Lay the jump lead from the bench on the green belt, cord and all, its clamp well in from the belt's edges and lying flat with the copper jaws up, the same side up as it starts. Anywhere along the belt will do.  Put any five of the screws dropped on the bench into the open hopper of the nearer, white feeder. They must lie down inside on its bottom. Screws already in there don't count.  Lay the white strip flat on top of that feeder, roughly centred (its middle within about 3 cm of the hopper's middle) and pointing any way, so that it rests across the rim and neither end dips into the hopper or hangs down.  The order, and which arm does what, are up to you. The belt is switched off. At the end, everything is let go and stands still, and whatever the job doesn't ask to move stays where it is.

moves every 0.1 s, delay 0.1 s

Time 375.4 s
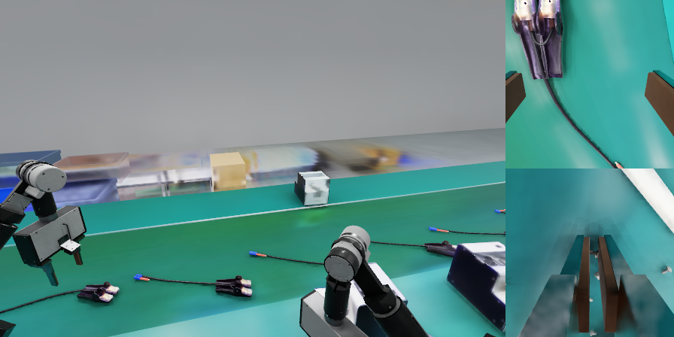C519 R537653339500600499448501585004e593636315 L368622384499600500483500401070e348604326 E500521

R501474505501517502496
R502473505501517501496
R502473506501517501496
R502474506501517502496
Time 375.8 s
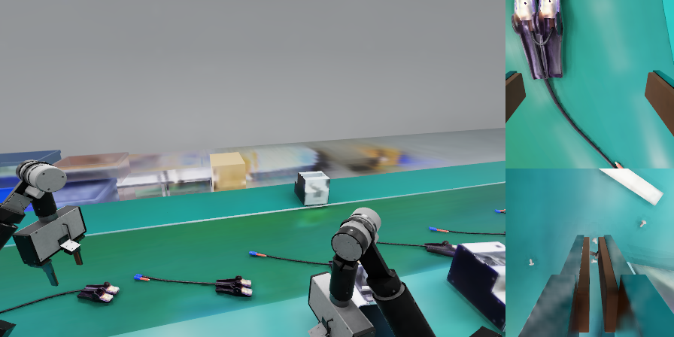C519 R538642341498600501472499596004e588631318 L368622384499600500483500401070e348604326 E500521

R502474506501517502496
R502474507501517501496
R504475509501517501496
R506476511501517501496
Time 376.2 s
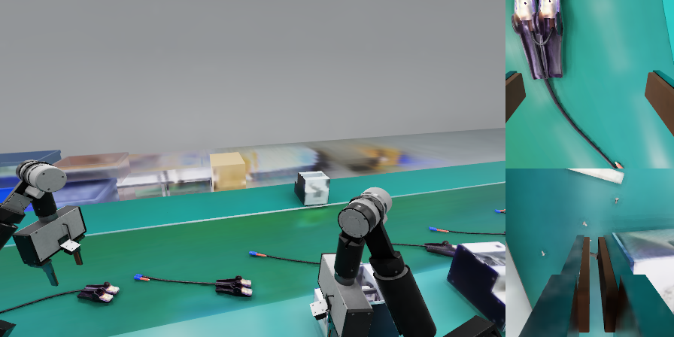C519 R539631344497600503499497600004e584625321 L368622384499600500483500401070e348604326 E500521

R508479514501517501496
R509481517501517502496
R510482518500517502496
R510483518500517501496
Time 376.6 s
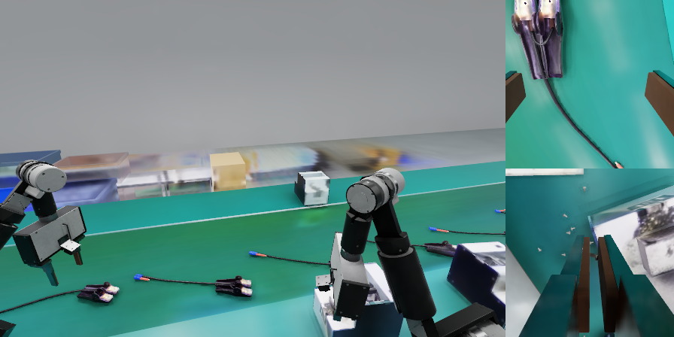C519 R543622351496600505525497597004e583619324 L368622384499600500483500401070e348604326 E500521

R510484519501517501496
R511484519501517501496
R508488513501512501496
R504493507500507501496
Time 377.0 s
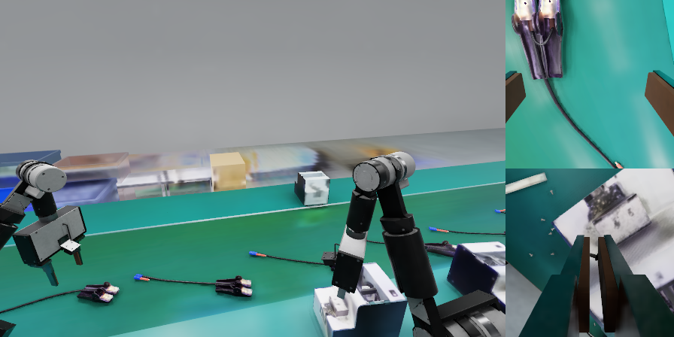C519 R548615359495600507549496587004e584613328 L368622384499600500483500401070e348604326 E500521

R502496503500504500496
R501498501
hold
hold
